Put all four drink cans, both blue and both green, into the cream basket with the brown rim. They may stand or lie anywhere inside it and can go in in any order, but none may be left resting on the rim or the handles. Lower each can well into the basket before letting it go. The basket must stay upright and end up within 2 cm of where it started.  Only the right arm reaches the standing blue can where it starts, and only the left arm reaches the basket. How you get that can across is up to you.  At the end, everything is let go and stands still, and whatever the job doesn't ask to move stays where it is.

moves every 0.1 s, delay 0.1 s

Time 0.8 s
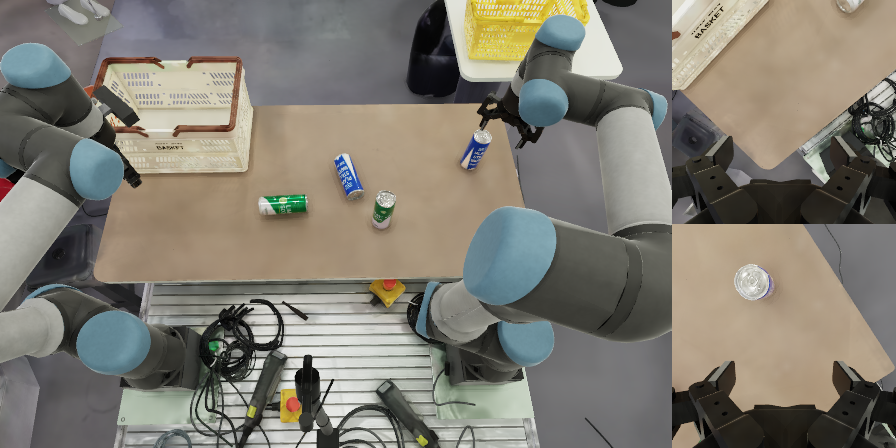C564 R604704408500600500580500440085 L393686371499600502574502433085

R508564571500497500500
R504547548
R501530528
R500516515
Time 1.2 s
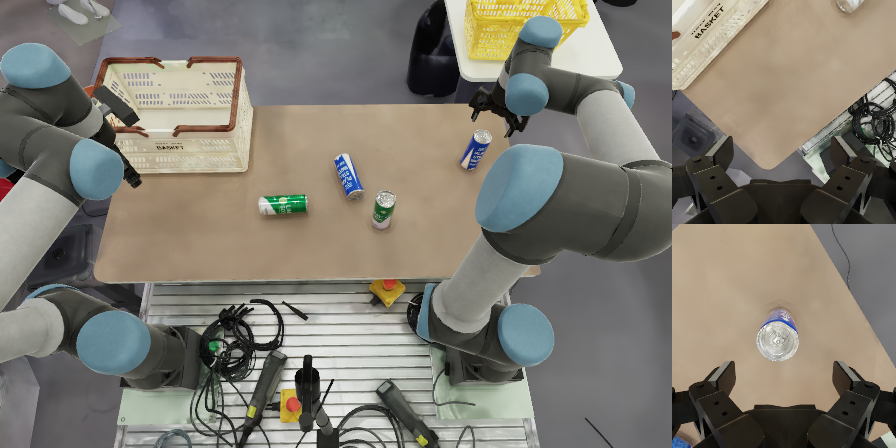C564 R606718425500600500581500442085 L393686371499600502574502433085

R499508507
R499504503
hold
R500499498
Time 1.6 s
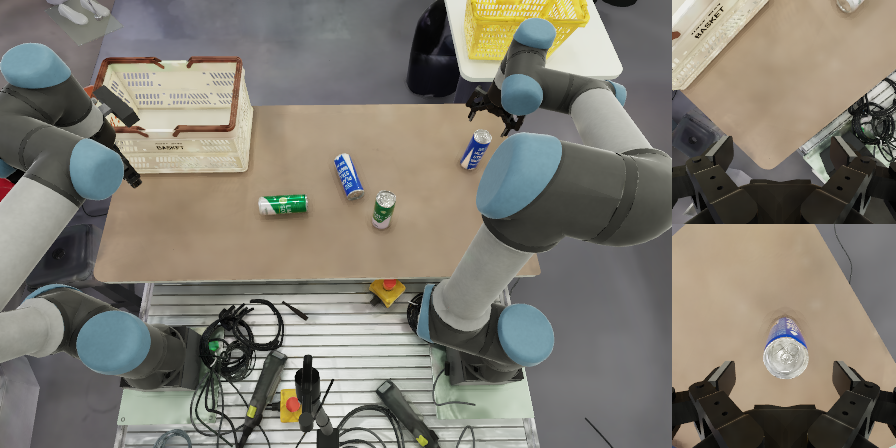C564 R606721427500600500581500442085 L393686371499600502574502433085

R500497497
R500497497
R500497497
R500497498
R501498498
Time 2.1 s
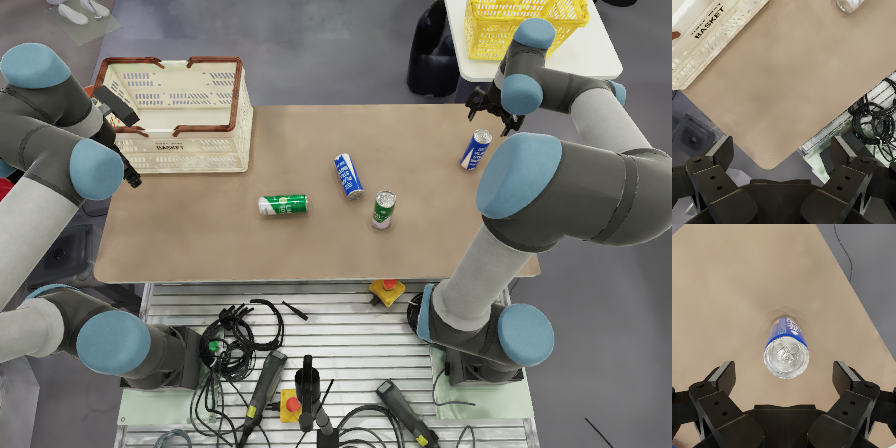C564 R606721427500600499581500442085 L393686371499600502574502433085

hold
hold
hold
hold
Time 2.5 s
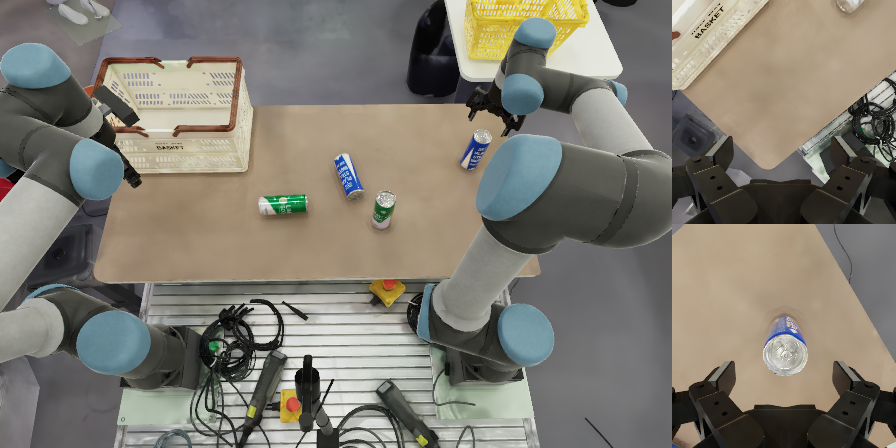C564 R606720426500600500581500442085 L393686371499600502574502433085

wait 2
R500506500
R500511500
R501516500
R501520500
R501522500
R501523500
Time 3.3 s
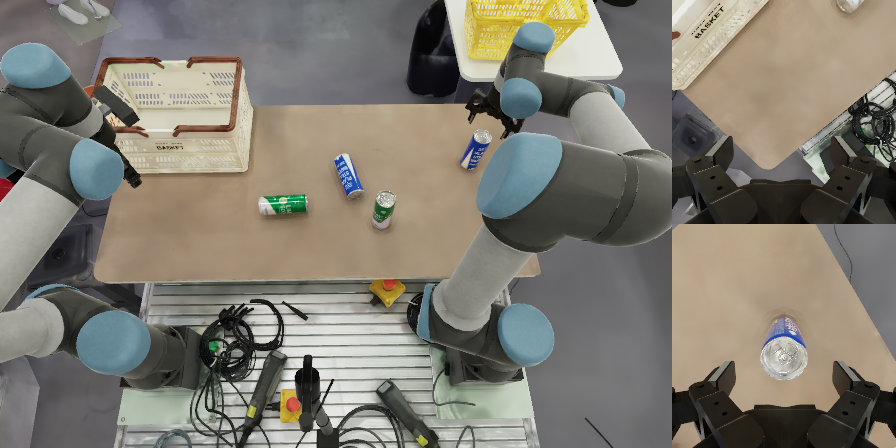C564 R607724426500600500581500442085 L393686371499600502574502433085

R500524500
R500524500
R500524500
R500524500
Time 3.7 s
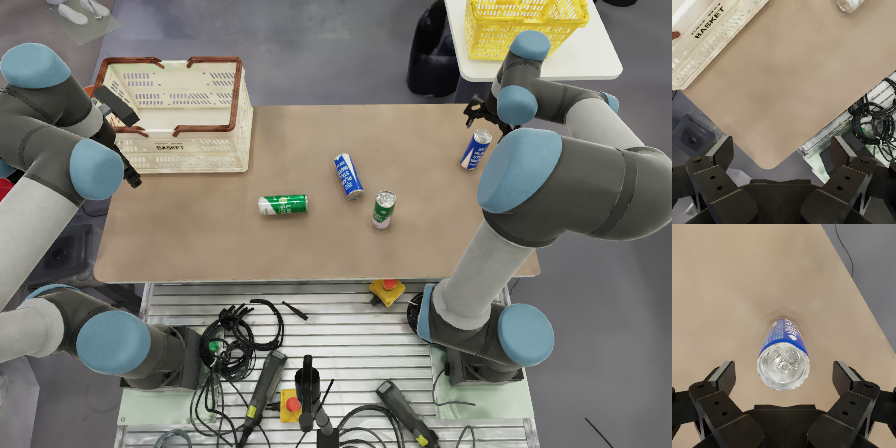C564 R607728426500600500581500442085 L393686371499600502574502433085

R500524500
R500523500
R500521500
R500519500
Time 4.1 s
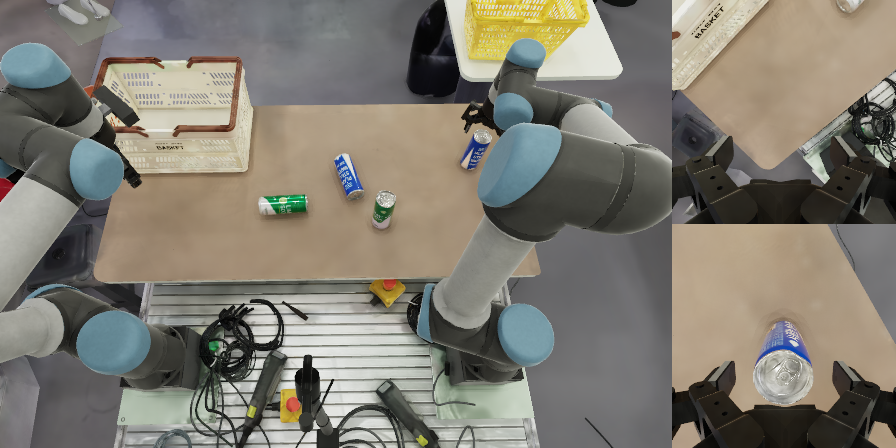C564 R607734426500600500581500442085 L393686371499600502574502433085

R500514500
R500510500
R500507500
R500505500
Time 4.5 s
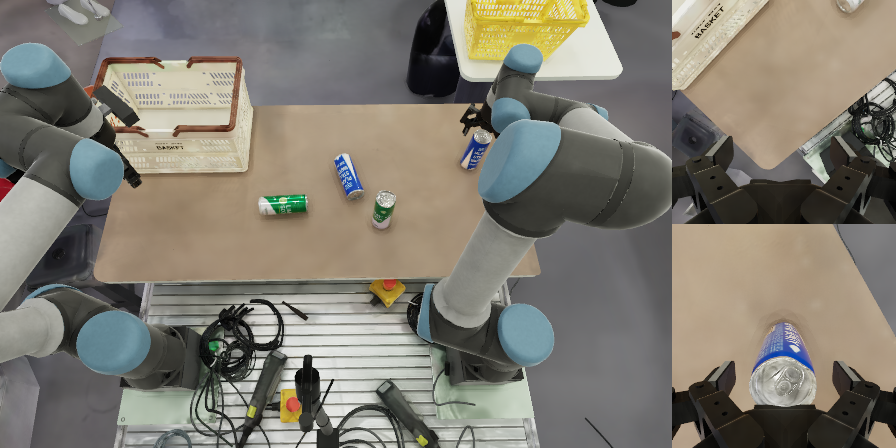C564 R607736426500600500581500442085 L393686371499600502574502433085

R500504500500500500460
R500502500500500500460
R500501500500500500460
R500499500
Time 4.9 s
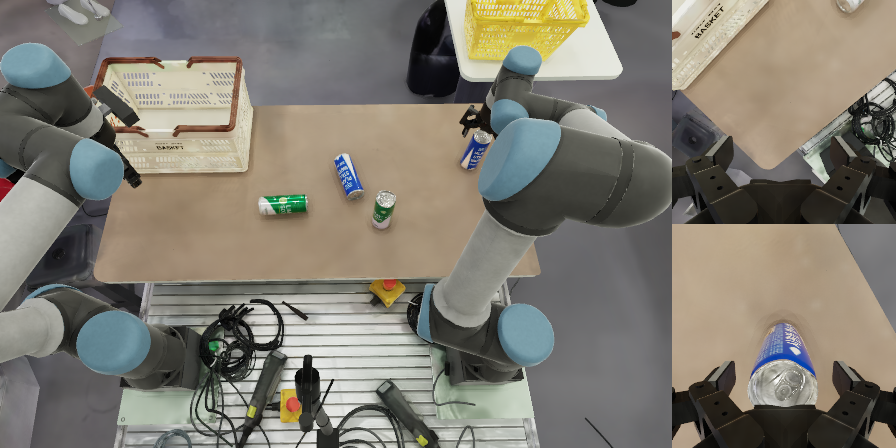C564 R607737426500600500581500442072 L393686371499600502574502433085

R500499500500500500460
R500498500500500500460
R495485501500499500460
R491471503500498500460
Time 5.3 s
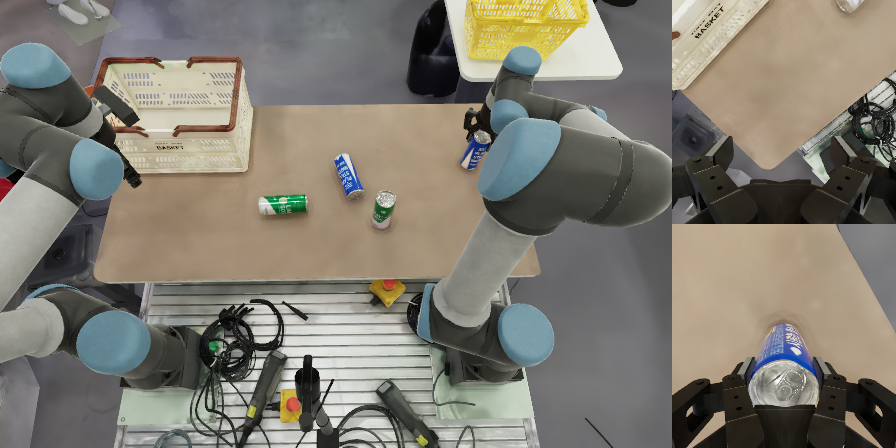C564 R607737426500600500581500442050 L393686371499600502574502433085

R475457507500492500460
R459446512501487500490
R444442516501482500490
R434441518501479500490
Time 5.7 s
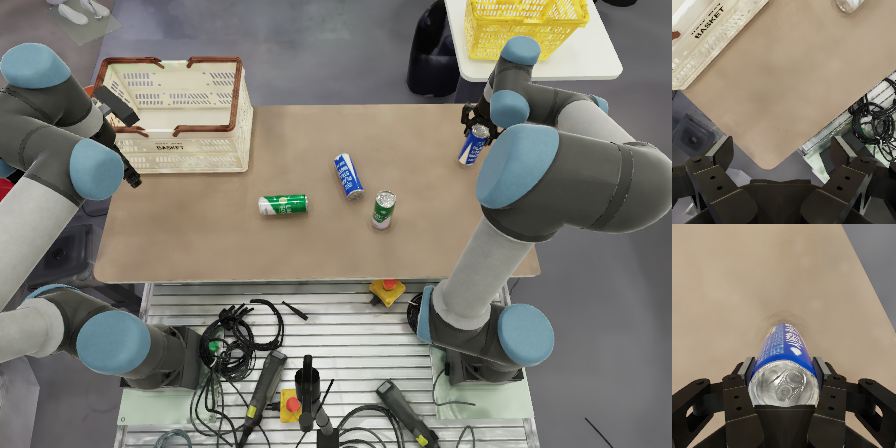C564 R602730427500600499584500446050 L393686371499600502574502433085

R446454515501483500490
R443455516501482500490
R440455516501481500490
R433451518501479500490
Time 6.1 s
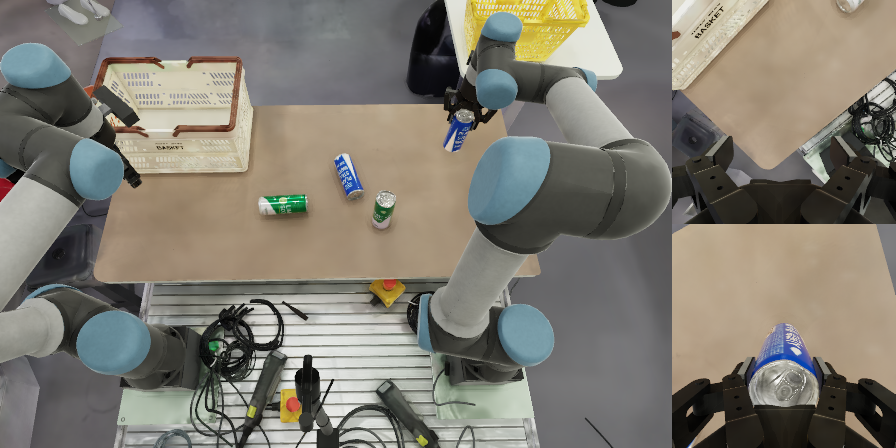C564 R587718431500600499592500461050 L393686371499600502574502433085

R428449519501477500490
R442459515501482500490
R441459515501481500490
R439458516501481500490
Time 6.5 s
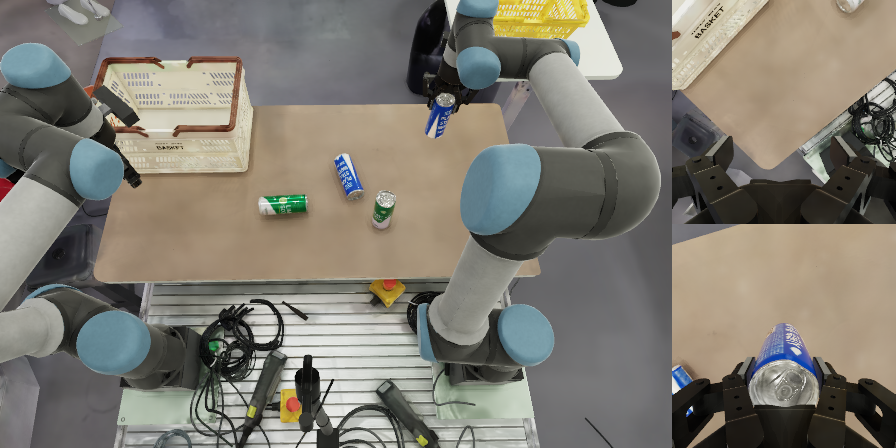C564 R572708435500600499597500477050 L393686371499600502574502433085

R433455518501479500490
R427451519501477500490
R442461515501482500490
R443462514501483500490
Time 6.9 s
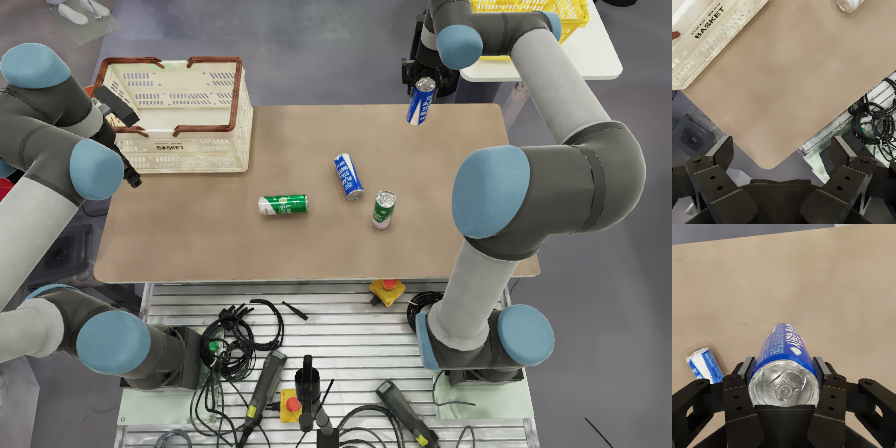C564 R556698440500600499600500494050 L393686371499600502574502433085

R444463514501483500490
R457470510500487500490
R469478507500490500490
R481486504500494500490
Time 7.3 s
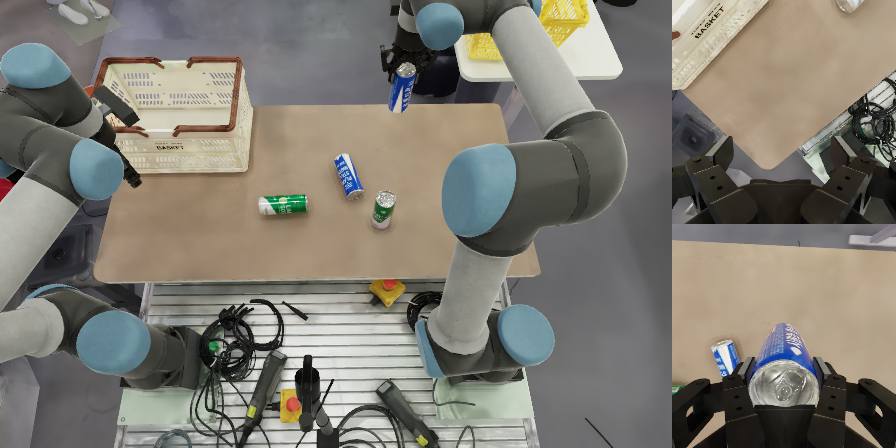C564 R545691443500600499600500506050 L393686371499600502574502433085

R489491502501497500490
R494494501
R496495501
R497496500
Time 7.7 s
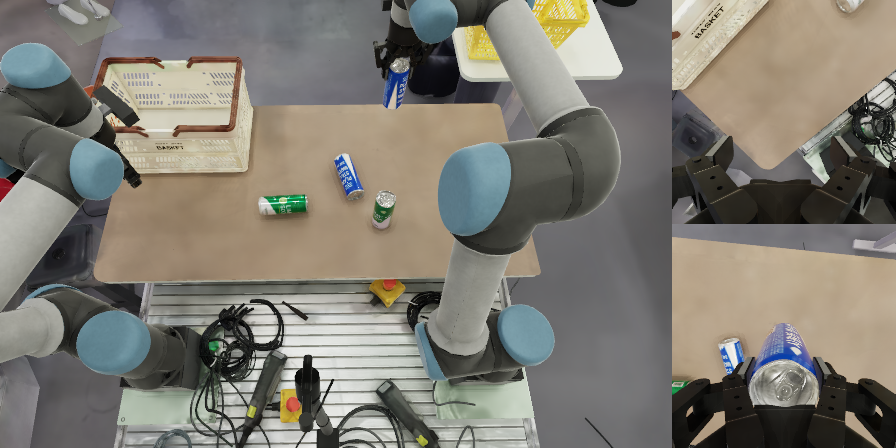C564 R543690443500600499600500509050 L393686371499600502574502433085

R499497500
R500498500
hold
R490507506
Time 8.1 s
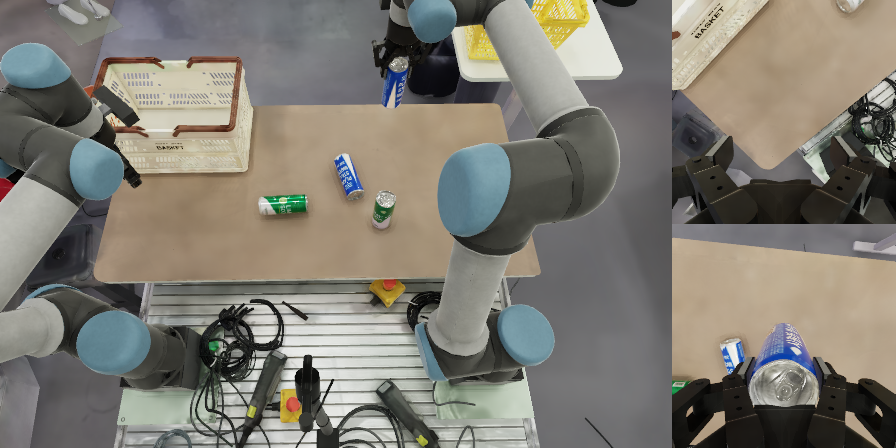C564 R542689443500600500600500509050 L393686371499600502574502433085

R463529521
R423561537
R383597546
R397587538
R422568526
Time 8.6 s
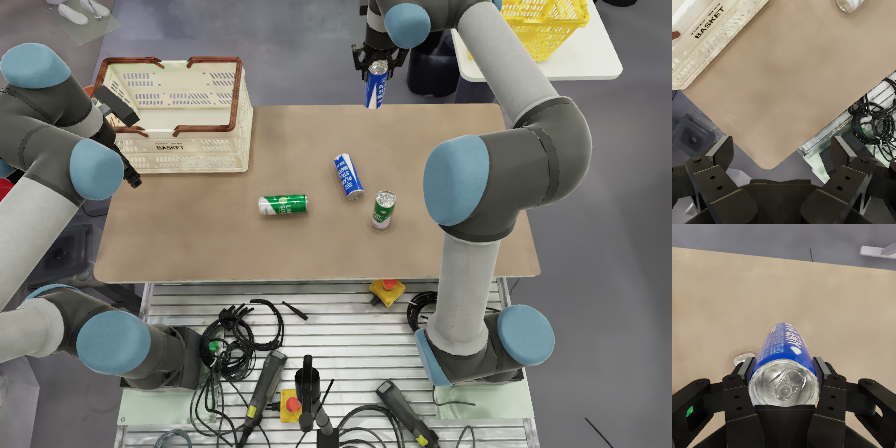C564 R528700451500600501600500509050 L393686371499600502574502433085

R410581520
R402591514
R418578510
R427571505
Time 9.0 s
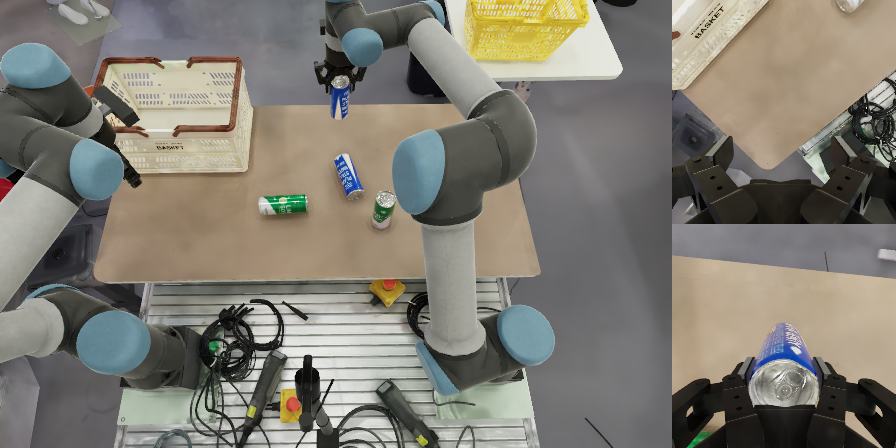C564 R502722457500600501600500509050 L393686371499600502574502433085

R452548501
R471531500
R485519500
R493511500
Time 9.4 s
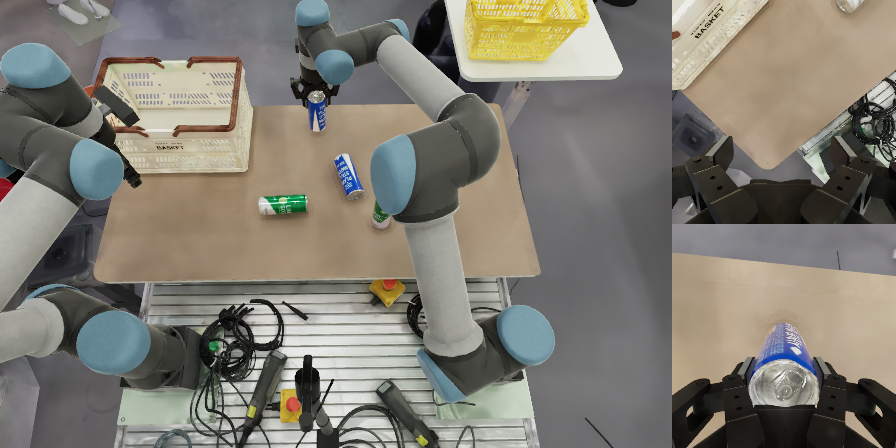C564 R491731458500600501600500509050 L393686371499600502574502433085

R498507500
R501503500
R503500500
R503498500
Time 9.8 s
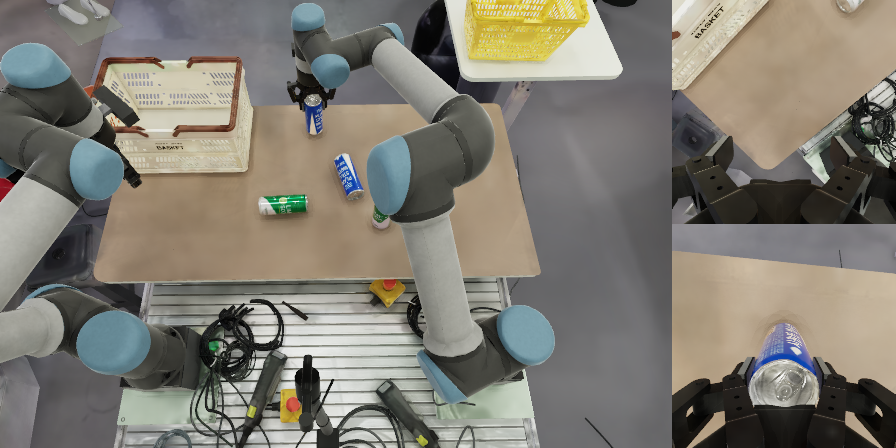C564 R490734458500600500600500509050 L393686371499600502574502433085

R503497500
R503497500
R503497500
R502497500
R501497500
R501498500
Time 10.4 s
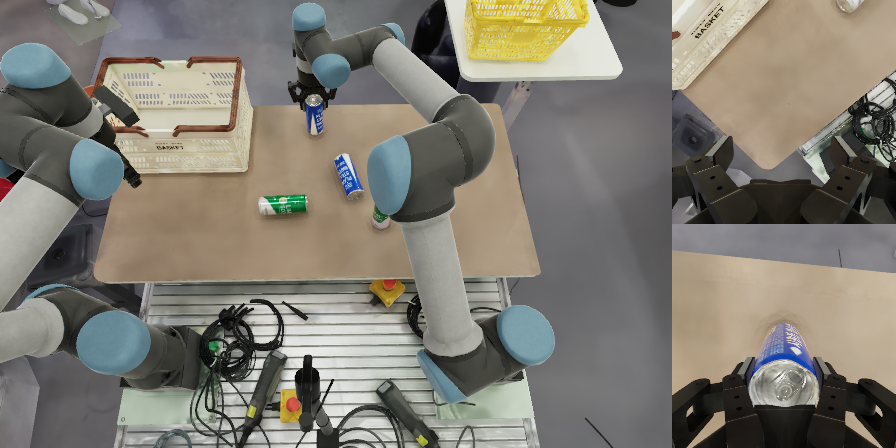C564 R490734458500600500600500509050 L393686371499600502574502433085

R500498500
hold
hold
hold
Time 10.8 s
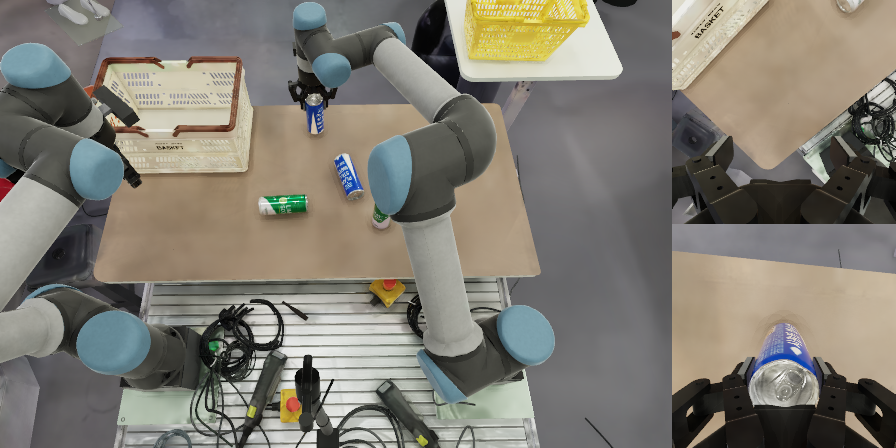C564 R490734458500600500600500509050 L393686371499600502574502433085

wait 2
R499503500
R499507500499500500490
R499508500
R500510499
R500510499499500500527
R500509500499500500527
R500509500499500500527
R500508500499500500527
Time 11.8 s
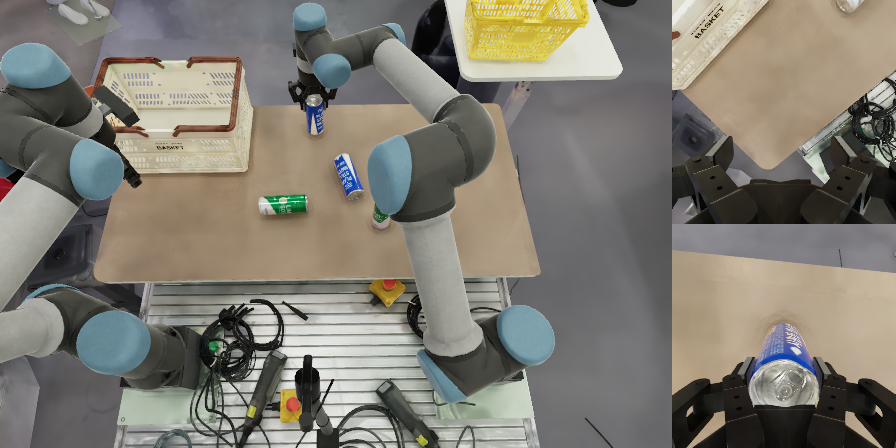C564 R490734458500600500600500509053 L393686371499600502574502433085

R501492500499501500524
R502476500499501500509
R515458500499504499500
R528441501500506500500
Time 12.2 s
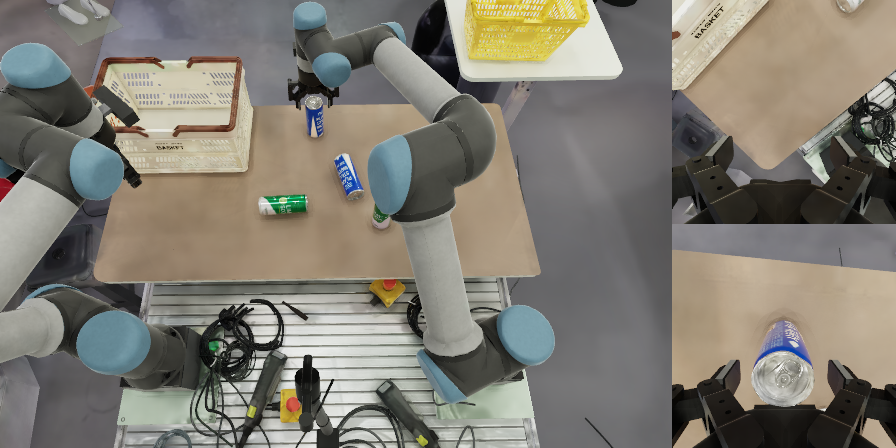C564 R490733457500600499600500509077 L393686371499600502574502433085

R545436501500508500500
R558435501501510500500
R569438501501510500508
R555454500500508500508
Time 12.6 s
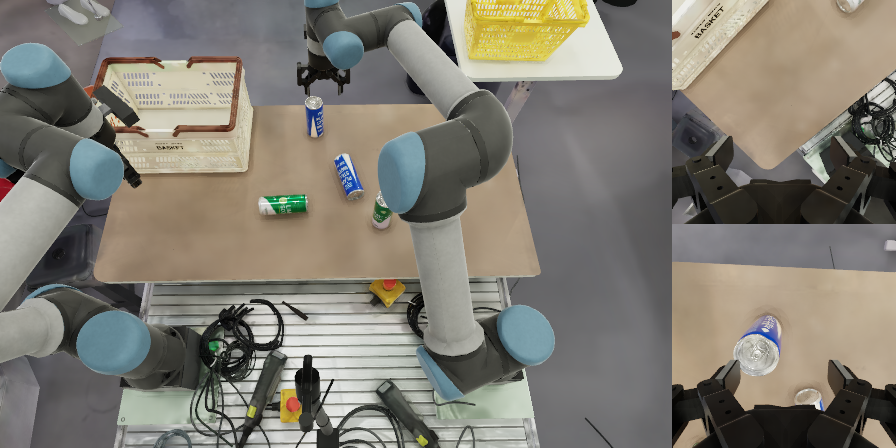C564 R501717458500600499600500502077 L393686371499600502574502433085

R559457500500508500508
R562458500500509500508
R569456500500510500500
R575453499500510500500
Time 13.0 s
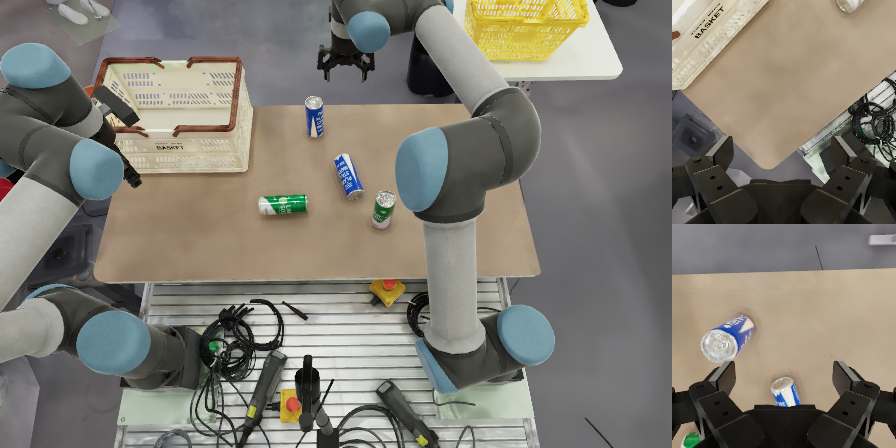C564 R516707458500600499600500495085 L393686371499600502574502433085

R559463499500508500500
R561462499500508500500
R563460499500508500500
R570456499500509500500
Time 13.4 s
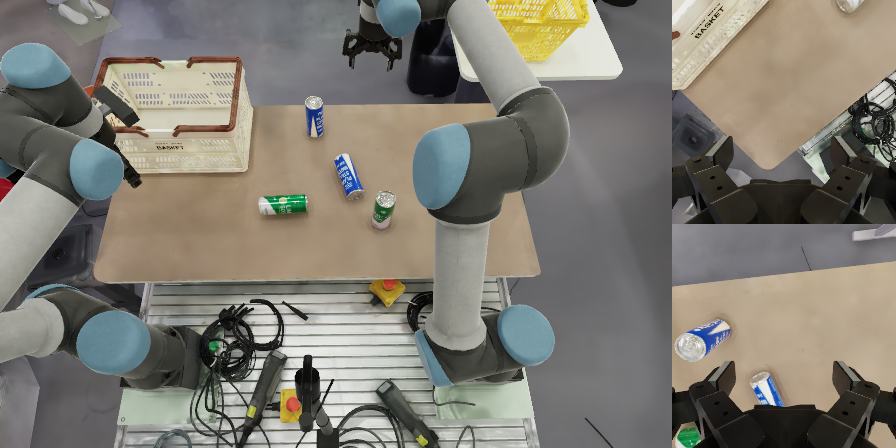C564 R532697458500600499599500487085 L393686371499600502574502433085

R576453499500510500500
R559463499500508500500
R561461499500508500500
R563459500500509500500
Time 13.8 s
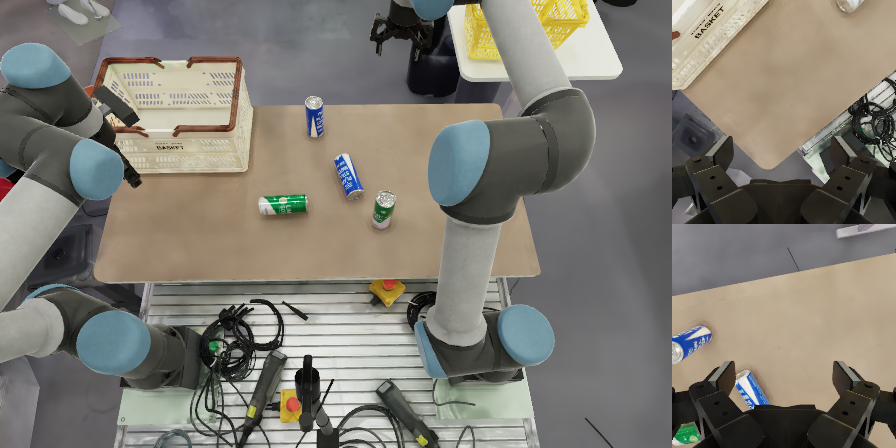C564 R546689458500600499598500481085 L393686371499600502574502433085

R569454500500509500500
R575450500500510500500
R559460500501508500500
R561459500501508500500
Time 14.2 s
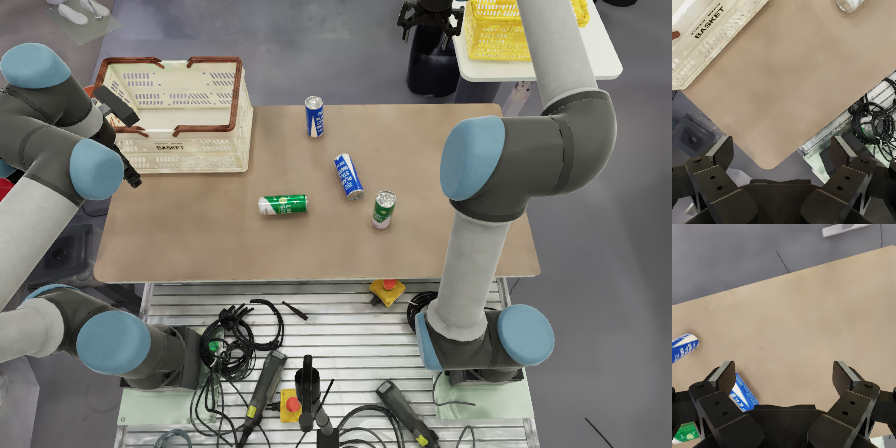C564 R564677458500600499596500473085 L393686371499600502574502433085

R563458500501508500500
R569455500501509500500
R572453500500510500500
R572452500500510500500
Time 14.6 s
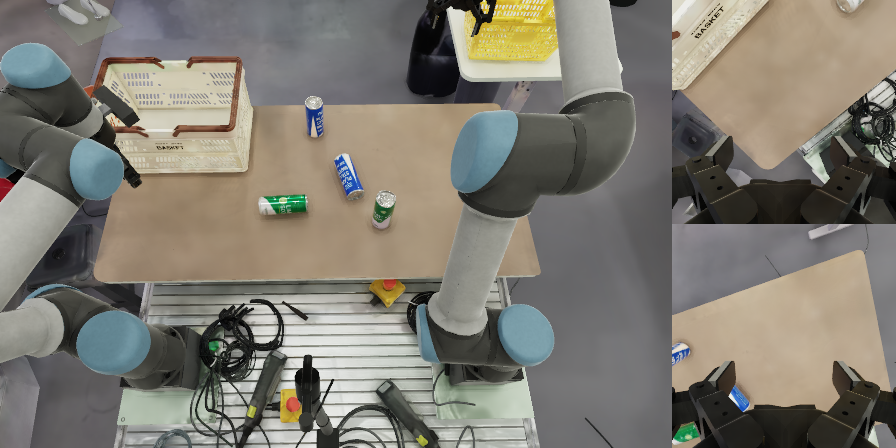C564 R579668458500600499594500466085 L393686371499600502574502433085

R555463499500507500500
R537476500500505500500
R521488500
R510495501
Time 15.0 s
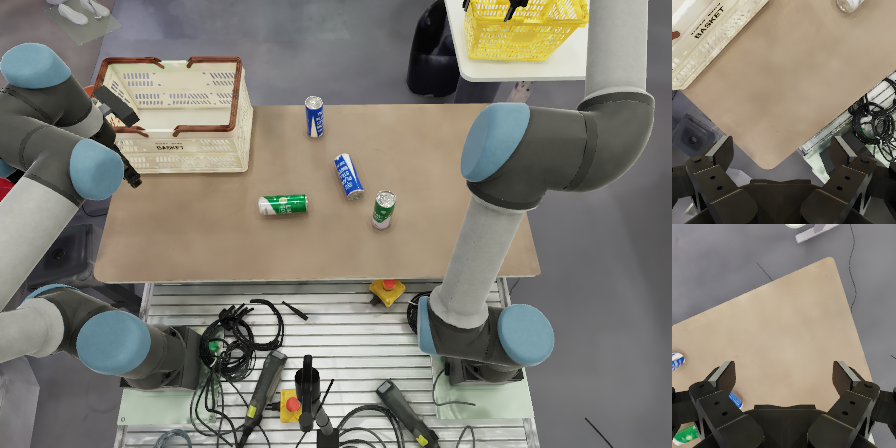C564 R592659458500600499592500460085 L393686371499600502574502433085

R505499501
R502501501
R501501501
hold
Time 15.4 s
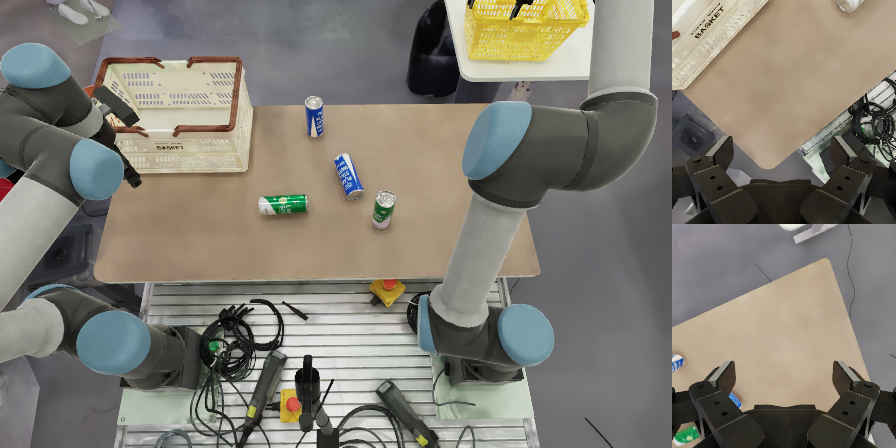C564 R593659458500600499592500460085 L393686371499600502574502433085

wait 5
L507504506500503500500
L528515522500510500500
L560532541499521500500
L598554558499533500500
L587549549499529500500
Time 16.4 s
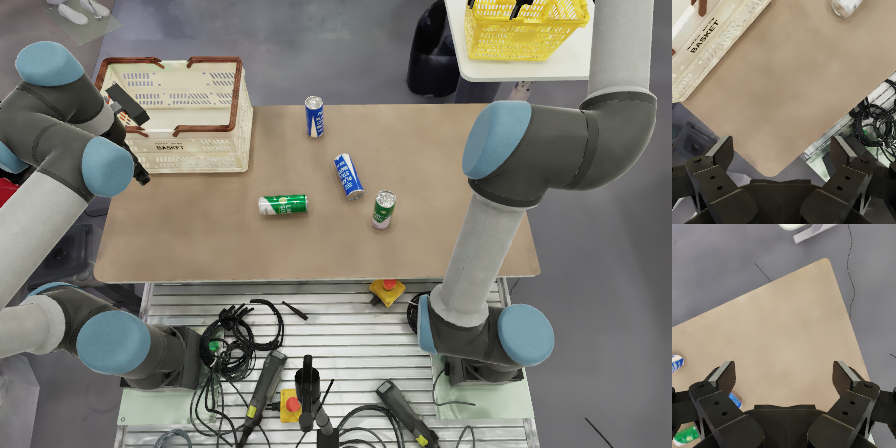C564 R593659458500600499592500460085 L401690377499600502566502425085

L614567550499536500500
L587553534499527500500
L611572530499534500500
L586557519499526500500
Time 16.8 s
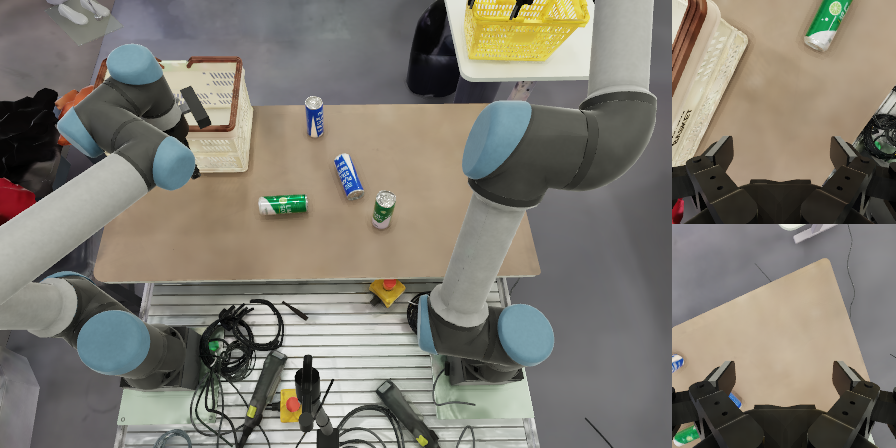C564 R593659458500600499592500460085 L425704389500600502544501410085

L607574513499533500500
L582558507499525500500
L594570500499529500500
L592572492499529500500
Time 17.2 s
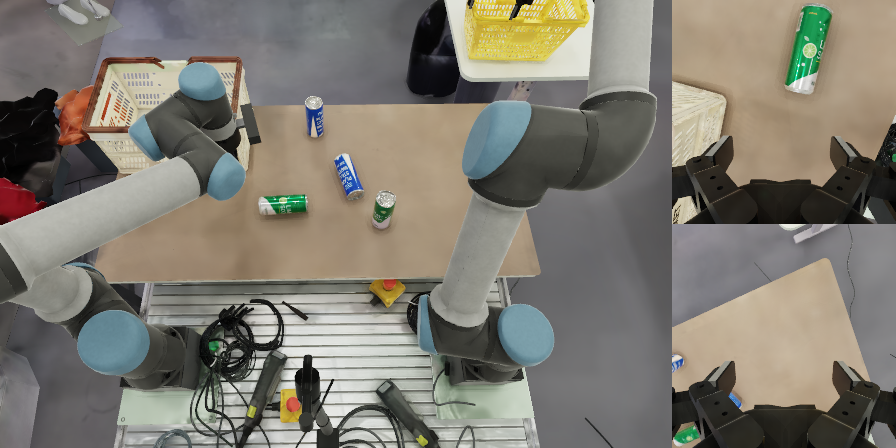C564 R593659458500600499592500460085 L448719392500600501521501402085

L581565489499526500500
L559549490499519500500
L536531492499512500500
L519518495499507500500
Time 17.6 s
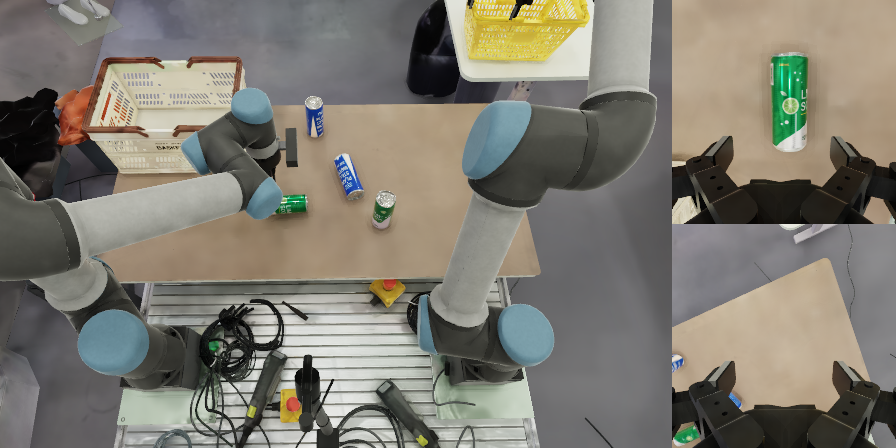C564 R593659458500600499592500460085 L466733390500600500502500400085

L509509497500503501500
L504505498
L502503499
L501502499
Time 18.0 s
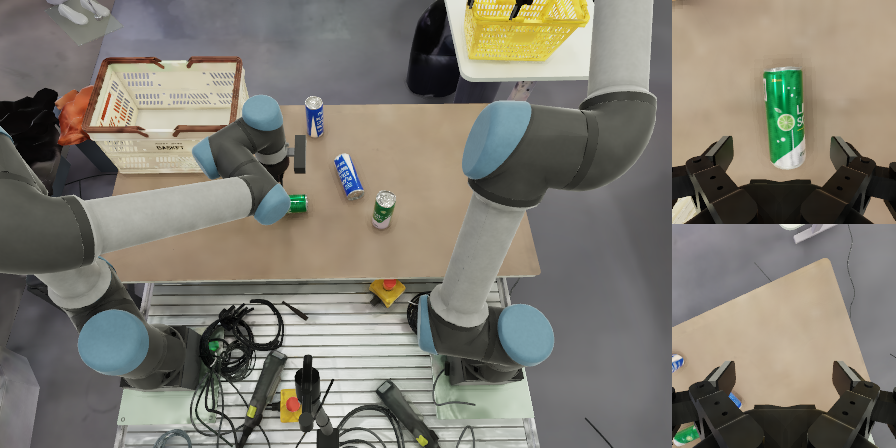C564 R593659458500600499592500460085 L468735390500600500499500400085

hold
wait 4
L500504500
L500510500
L500515500499499499500
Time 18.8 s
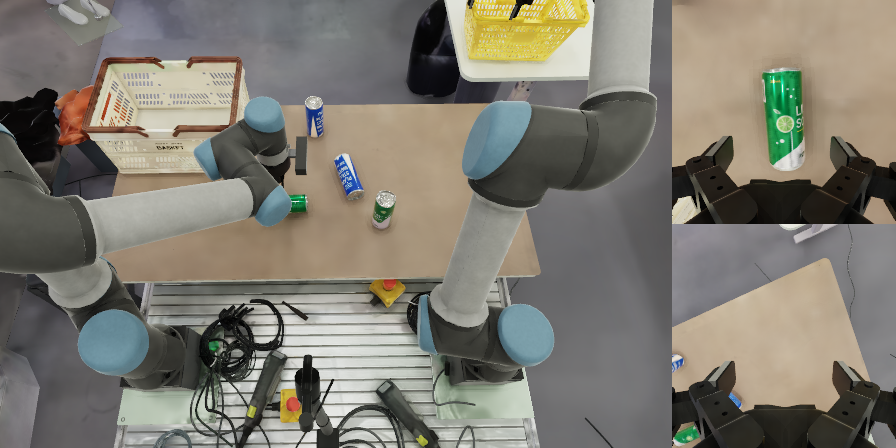C564 R593659458500600499592500460085 L468736389500600500499500400085

L500519499499498499500
L500521499
L500522498500497499500
L500522498500497500500
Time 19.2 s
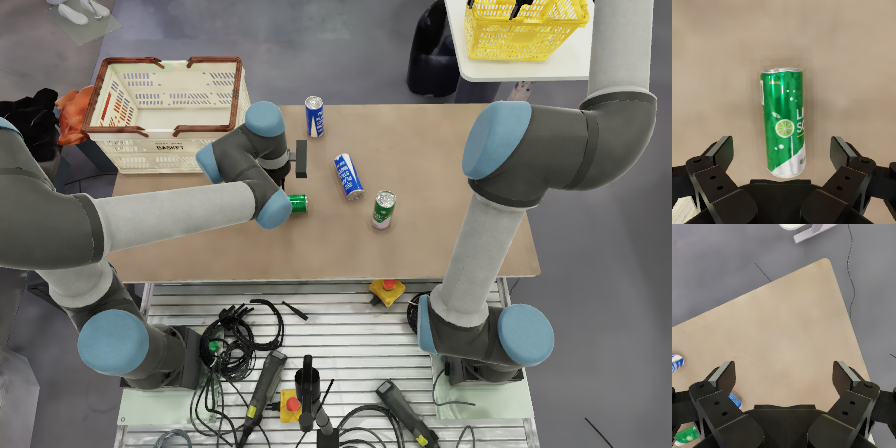C564 R593659458500600499592500460085 L468740389500600500500500400085

L500522498500496500500
L501522499500496500500
L501522499499497500500
L501522499
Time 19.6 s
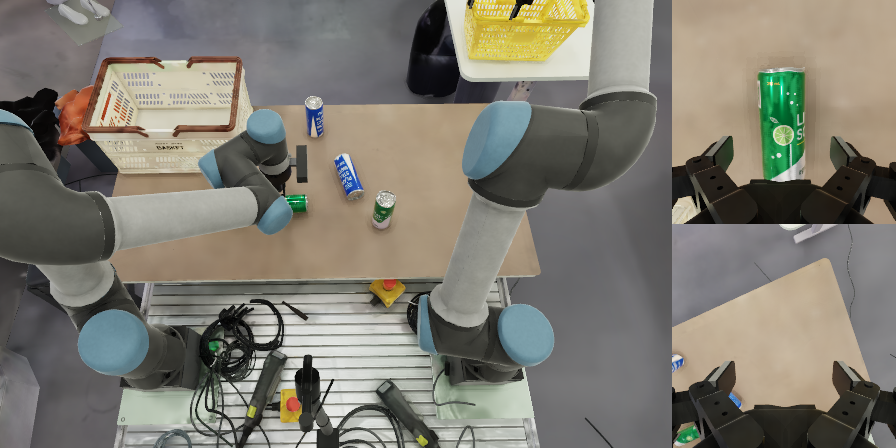C564 R593659458500600499592500460085 L468746389500600500504500400085

L501523499499498500500
L500523499
L500523499
L500522500
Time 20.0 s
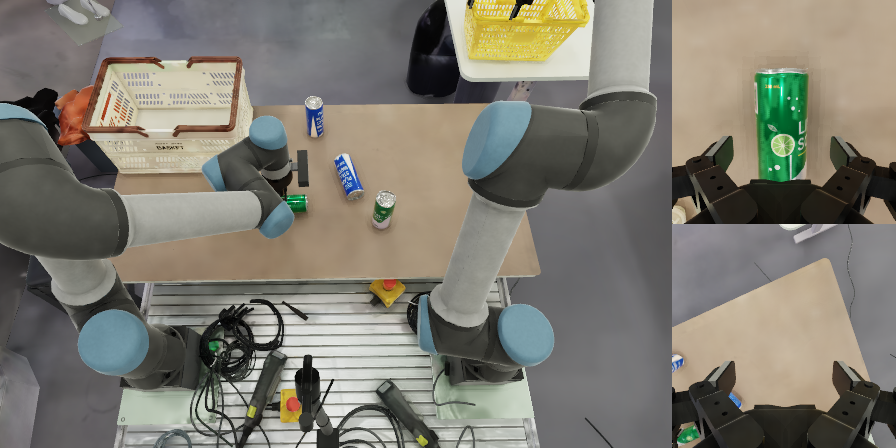C564 R593659458500600499592500460085 L468750389500600499505499400085

L500521500
L500519500
L500517500
L500512500
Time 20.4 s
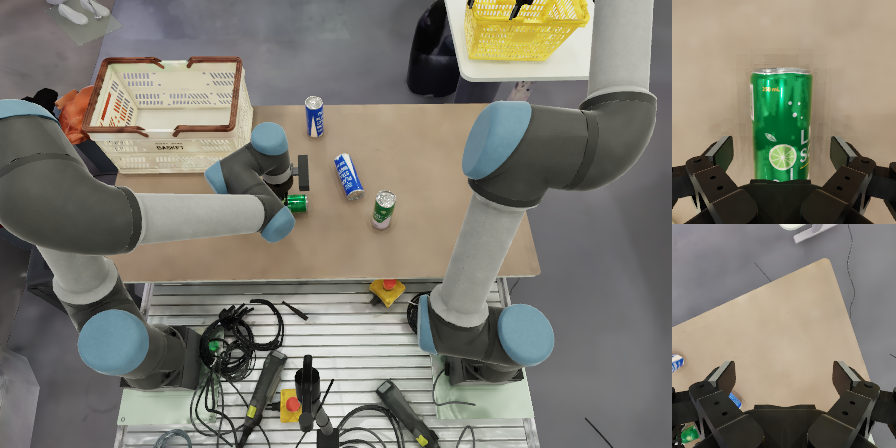C564 R593659458500600499592500460085 L468755389500600499505499400085

L500508500
L500505500
L500502500
L500501500500500499460
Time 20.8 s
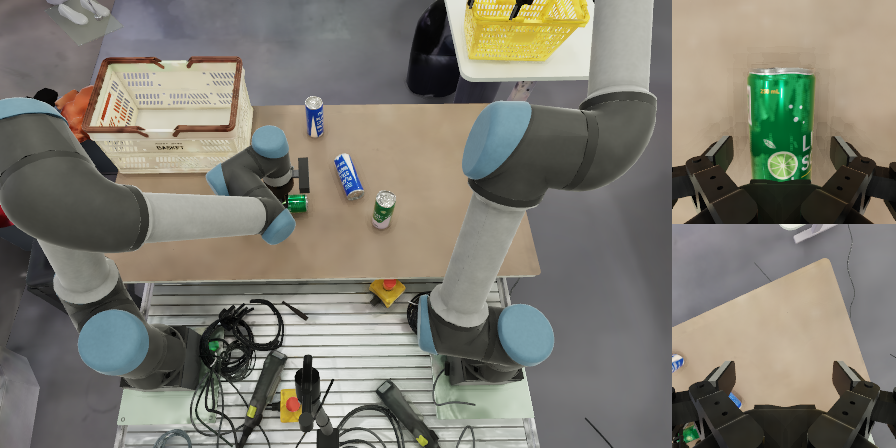C564 R593659458500600499592500460085 L468758389500600499505499400085

L500500500500500499460
L500499500500500500460
hold
L500499500500500500460
